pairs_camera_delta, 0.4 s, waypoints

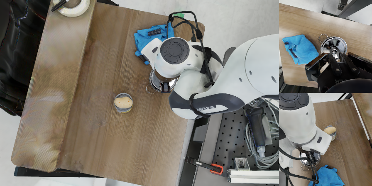R 83 -54 1125, 0 14 99, 1 99 -14, 17. Camera 1175, 0 -13 -99

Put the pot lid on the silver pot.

position x=-3 y=-1 z=+10 rotation rx=+0.5 ry=+0.0 rz=-0.2 grip=-16
